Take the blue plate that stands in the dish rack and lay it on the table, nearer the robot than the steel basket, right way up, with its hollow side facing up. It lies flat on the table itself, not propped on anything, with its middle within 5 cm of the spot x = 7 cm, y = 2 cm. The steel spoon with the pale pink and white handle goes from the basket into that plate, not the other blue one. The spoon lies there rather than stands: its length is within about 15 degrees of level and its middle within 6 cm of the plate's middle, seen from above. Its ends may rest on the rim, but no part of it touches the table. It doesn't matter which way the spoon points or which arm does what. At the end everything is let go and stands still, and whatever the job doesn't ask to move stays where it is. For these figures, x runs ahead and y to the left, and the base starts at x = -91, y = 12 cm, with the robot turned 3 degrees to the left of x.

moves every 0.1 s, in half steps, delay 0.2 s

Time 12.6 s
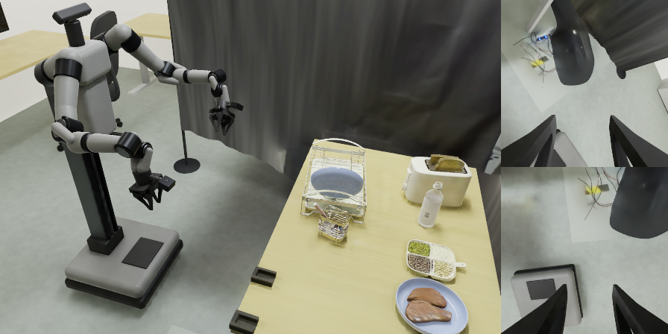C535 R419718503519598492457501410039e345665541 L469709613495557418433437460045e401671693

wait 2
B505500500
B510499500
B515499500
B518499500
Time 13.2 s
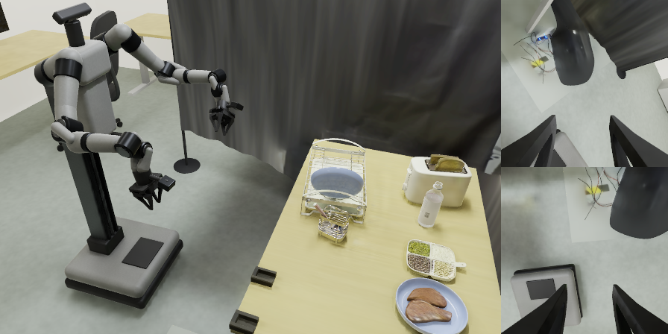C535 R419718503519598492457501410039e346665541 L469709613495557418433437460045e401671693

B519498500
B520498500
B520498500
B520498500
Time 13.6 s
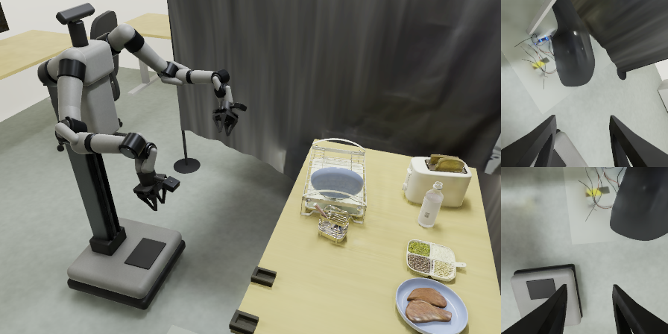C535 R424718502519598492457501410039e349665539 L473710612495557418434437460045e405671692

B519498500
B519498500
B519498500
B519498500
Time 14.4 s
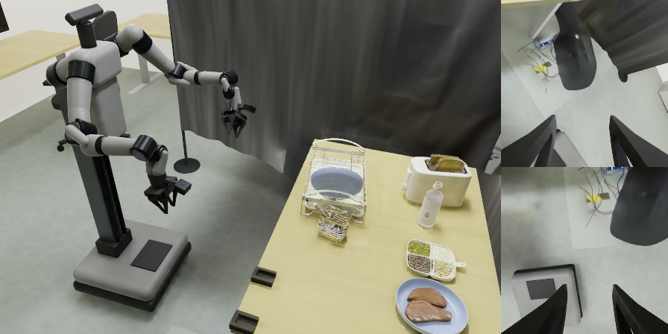C535 R433718498519598492457501410039e359665536 L483709608495557418434437460045e415671688

B520498500
B520498500
B520498500
B519498500
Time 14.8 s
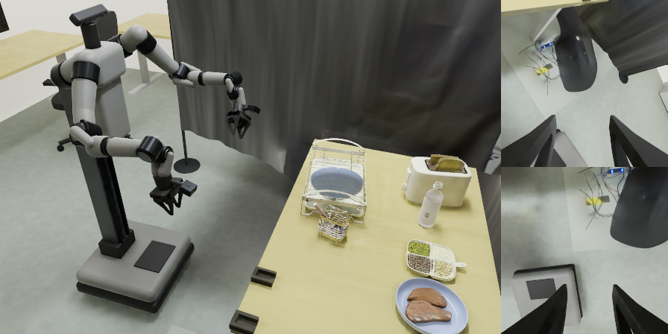C535 R438718496519598492457501410039e364665534 L487709606495557418434437460045e419671686

B519497500
B519497500
B519497500
B519498500
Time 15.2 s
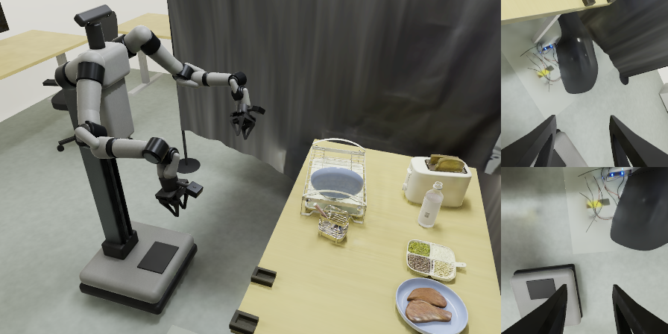C535 R442718495519598492457501410039e368665532 L491709605495557418434437460045e424671685

B519498500
B519498500
B520498500
B520498500
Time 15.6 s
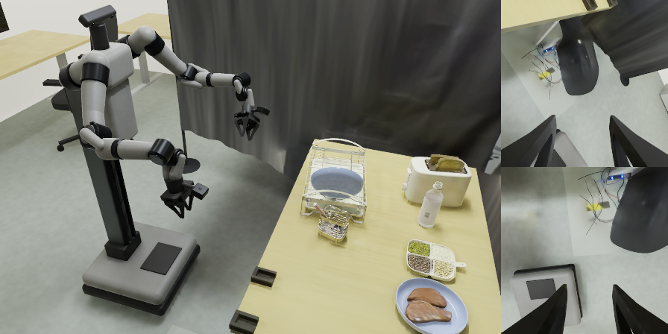C535 R447718493519598492457501410039e373665530 L497709603495557418434437460045e429671683

B520498500
B520498500
B519498500
B519498500
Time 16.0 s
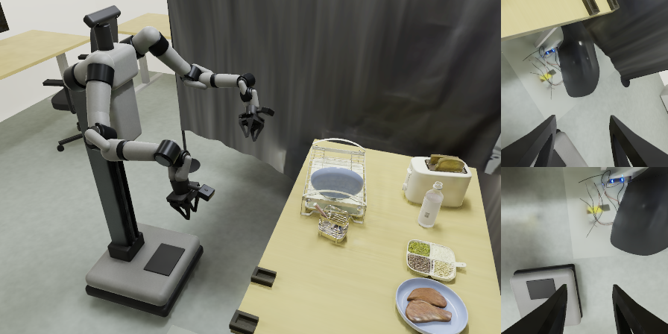C535 R452718491519598492457501410039e378665528 L501709601495557418434437460045e433671681

B519498500
B519498500
B519498500
B519498500
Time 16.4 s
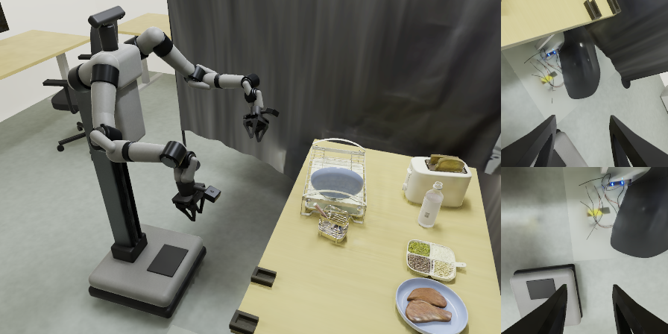C535 R456718489519598492457501410039e382665527 L506709599495557418434437460045e438671679

B519498500
B520498500
B520498500
B520497500
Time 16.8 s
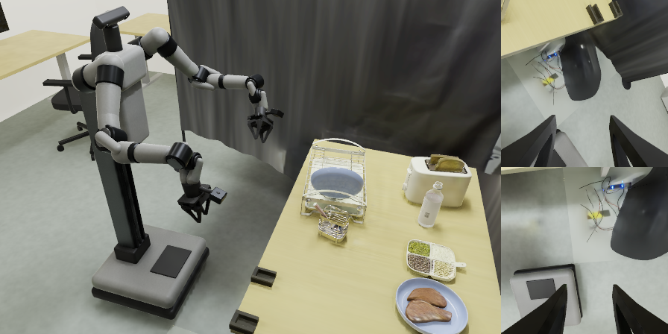C535 R461718487519598492457501410039e387665525 L511709597495557418434437460045e443671677

B519497500
B519497500
B519498500
B519498500
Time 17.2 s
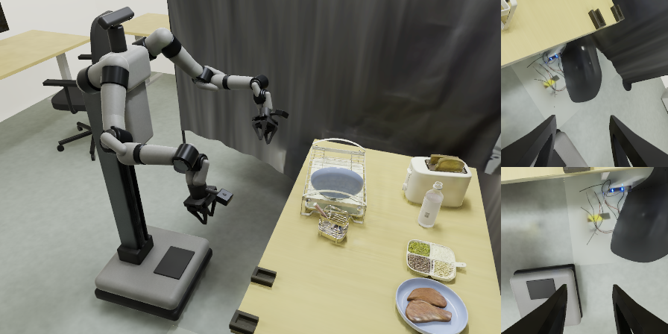C535 R465718486519598492457501410039e391665523 L515709595495557418434437460045e447671675

B519498500
B519498500
B519498500
B520498500
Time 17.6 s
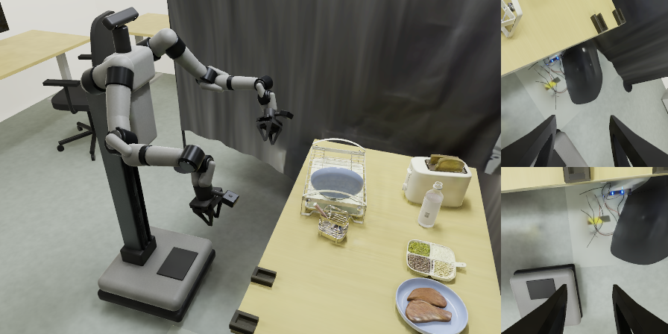C535 R470718483519598492457501410039e396665521 L520709593495557418434437460045e452671673

B520498500
B520498500
B520498501
B519498500
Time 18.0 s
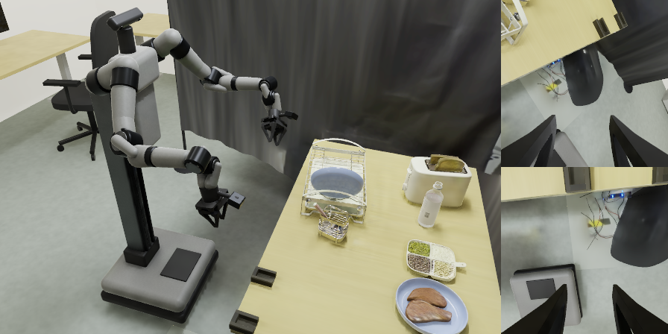C535 R475718482519598492457501410039e401665519 L525709591495557418433437460045e457671672

B519498500
B519498500
B519498500
B519498500
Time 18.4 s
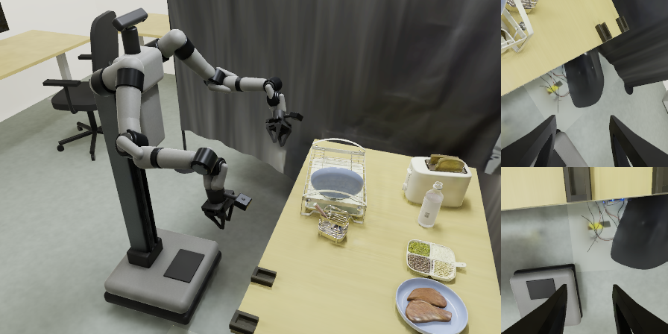C535 R480718480519598492457501410039e406665517 L530709590495557418434437460045e462671670

B519498500
B519498500
B520497500
B520497500
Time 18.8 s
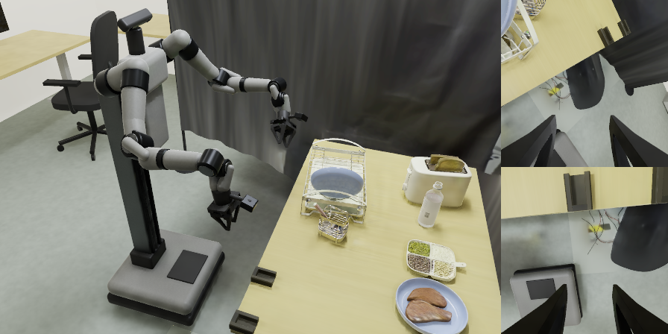C535 R485718478519598492457501410039e411665516 L534709588495557418433437460045e466671668

B520497500
B520498500
B519498500
B519498500
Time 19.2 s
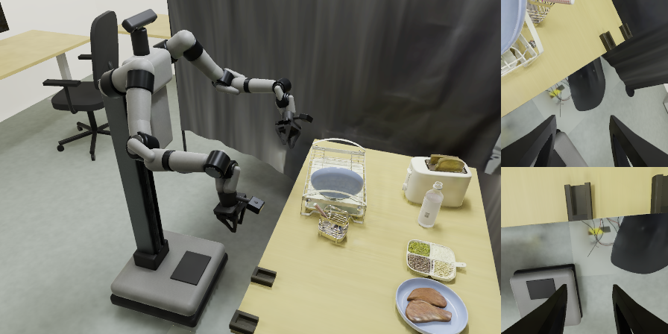C535 R489718476519598492457501410039e415665514 L539709586495557418433437460045e471671666

B519498500
B519498500
B519498500
B519498500
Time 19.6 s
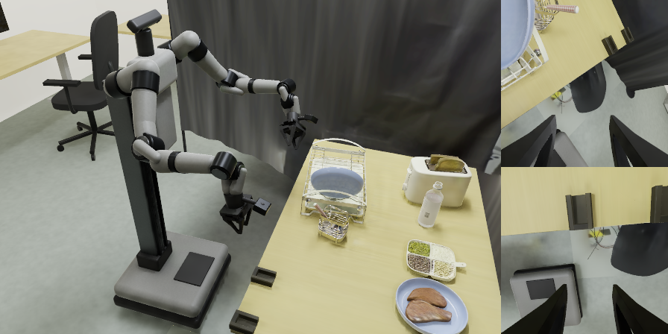C535 R494718474519598492457501410039e420665512 L544709584495557418433437460045e476671664

B519498500
B520498500
B520498500
B520498500
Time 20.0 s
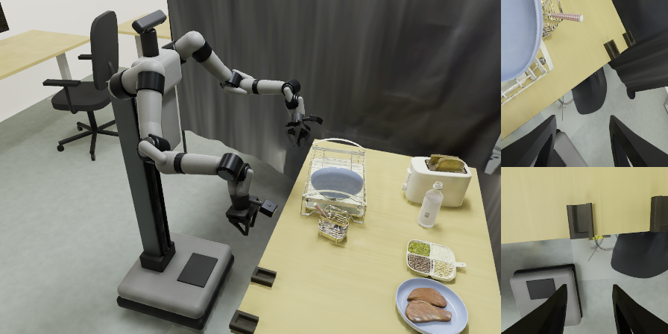C535 R499718472519598492457501410039e425665510 L548709582495557418433437460045e480671662

B519498500
B519498500
B519498500
B519498500
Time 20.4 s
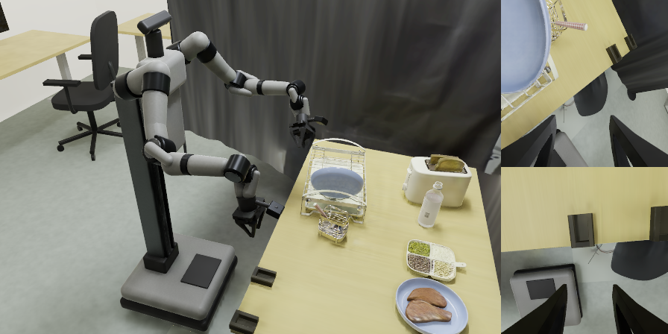C535 R503718471519598492457501410039e429665508 L553709580495557418433437460045e485671660

B519498500
B519497500
B519497500
B520497500
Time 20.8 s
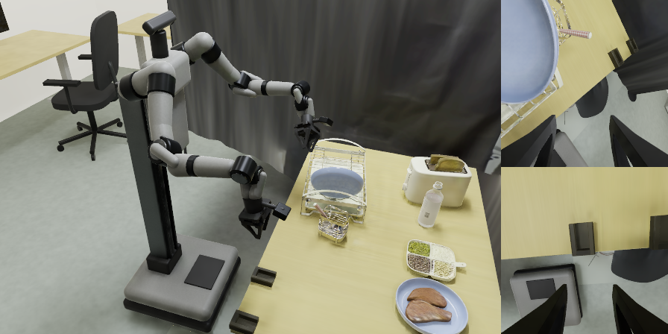C535 R508718469519598492457501410039e434665506 L558709579495557418433437460045e490671659

B520498500
B520498500
B520498500
B519498500
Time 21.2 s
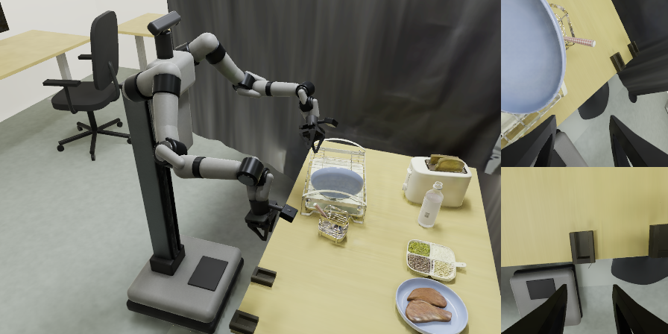C535 R512718467519598492457501410039e438665505 L562709577495557418433437460045e494671657

B519498500
B519498500
B519498500
B519498500
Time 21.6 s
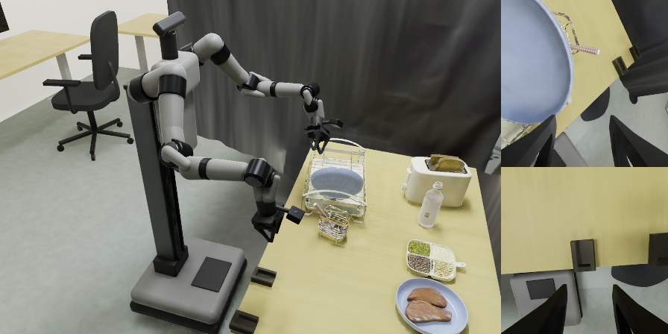C535 R517718465519598492457501410039e443665502 L567709575495557418433437460045e499671655

B519498500
B514498500
B510498500
B505499500
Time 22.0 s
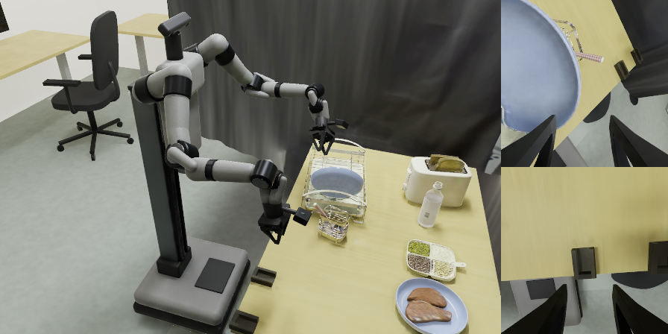C535 R522718463519598492457501410039e448665501 L572709573495557418433437460045e503671653

hold
hold
hold
L493518479499500503500
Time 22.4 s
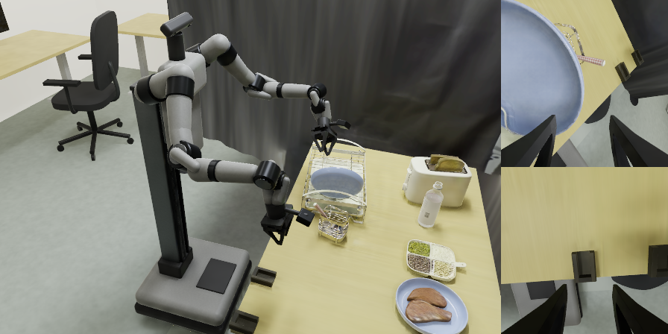C535 R524718463519598492457501410039e449665500 L573709572495557418433437460045e505671652

L487536460497502503500
L487532460
L490524463
L500518468
L497518465497502499500
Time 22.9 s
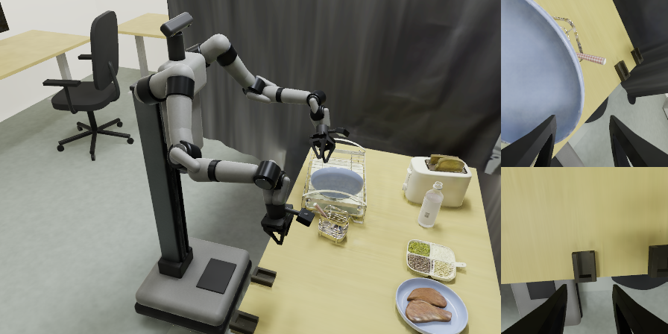C535 R524718463519598492457501410039e450665500 L571715568493556418434435461045e505673649

L496514468
L500508481
L503500482
L503500482
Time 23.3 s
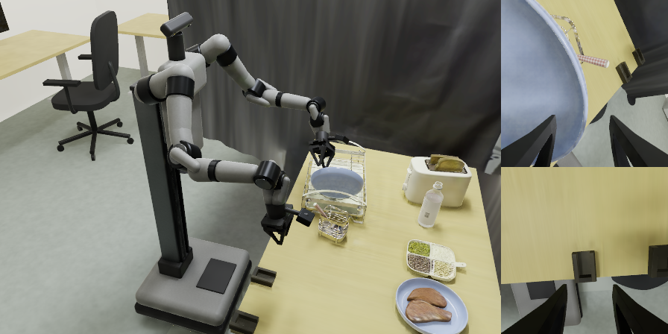C535 R524718463519598492457501410039e450665500 L570720563492556417435435462045e505674645

L501502483
L501502483
L501502483
L501502483
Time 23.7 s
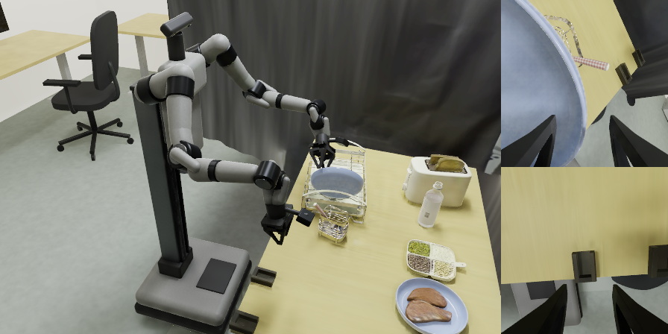C535 R524718463519598492457501410039e450665500 L570721560492555417435434463045e505675643

L503498489
L504496494
L505494496
L505494496
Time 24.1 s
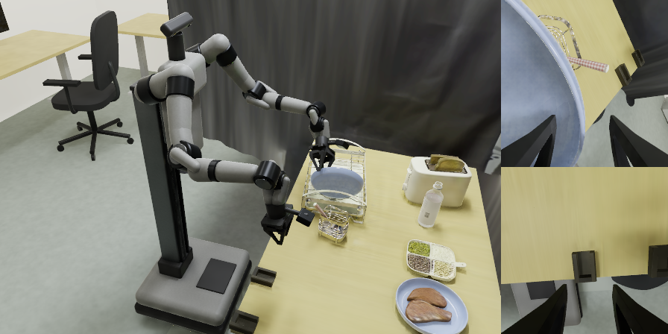C535 R524718463519598492457501410039e450665500 L570723558492555417435434463045e505675642

L503494497
L503496497
L503496497
L502496499
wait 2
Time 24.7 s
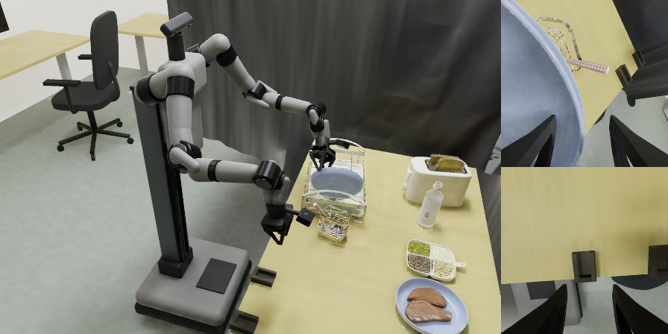C535 R524718463519598492457501410039e450665500 L570722557492555417434435463045e505675641

hold
L500498500500500500460
L500498500500500500460
L500498500500500500470
L500498500500500500490
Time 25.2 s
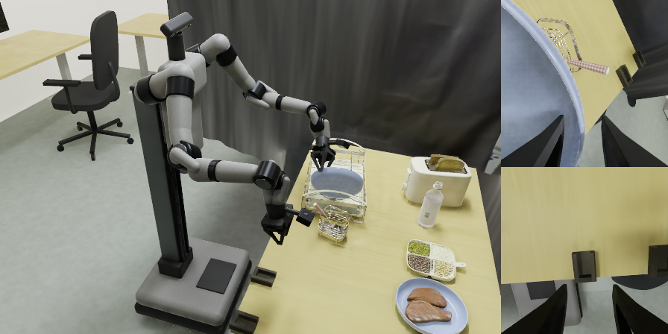C535 R524718463519598492457501410039e450665500 L570722557492555417434435463031e505675641

hold
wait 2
L495476491
L494456483
L488426468
